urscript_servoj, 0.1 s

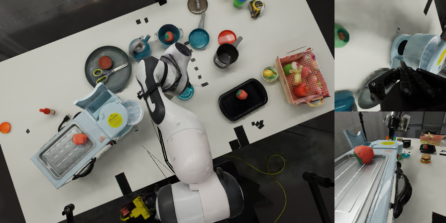R joints -13 41 1 -86 37 106 -54, 652 -2 164, -12 62 -78, -36 70 61, 1. Camera 462 -56 1141, 8 -3 -100, -39 -92 0
servoj([-0.2282, 0.7213, 0.0091, -1.4995, 0.6416, 1.8516, -0.9365])
rq_move(253)

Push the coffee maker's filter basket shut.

servoj([-0.2148, 0.5648, 0.0243, -1.7548, 0.6894, 1.9664, -1.0022])
rq_move(254)
